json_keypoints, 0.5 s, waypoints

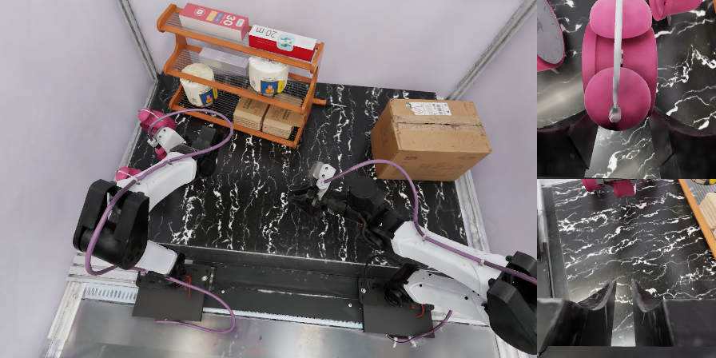R 203 -5 175, 36 91 -22, 93 -36 1, 16. L 319 318 93, 46 63 -62, 87 -46 18, 57. Camera -114 46 882, 45 2 -89, 7 -100 1
{"right": {"points": [160.7, -114.2, 202.0, 186.5, 1.3, 175.0, 220.2, -11.8, 175.3]}, "left": {"points": [263.8, 242.4, 168.2, 352.9, 300.1, 100.1, 285.9, 335.9, 86.6]}}

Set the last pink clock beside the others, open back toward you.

{"right": {"points": [160.7, -114.7, 200.6, 185.7, 1.2, 174.4, 219.4, -11.7, 174.4]}, "left": {"points": [287.8, 261.2, 163.9, 350.3, 342.3, 98.6, 316.6, 354.9, 92.2]}}
